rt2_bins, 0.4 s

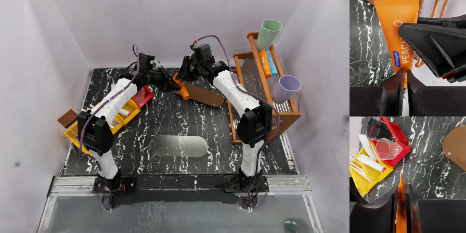R 450 -4 249, 57 58 -58, 23 -79 -57, 11. L 386 2 257, 37 -74 -56, 21 -52 82, 0. Camera -176 2 947, 50 2 -86, 0 -100 -2

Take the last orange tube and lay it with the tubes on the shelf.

0 128 128 128 128 128 128 255 128 128 128 128 127 127 140
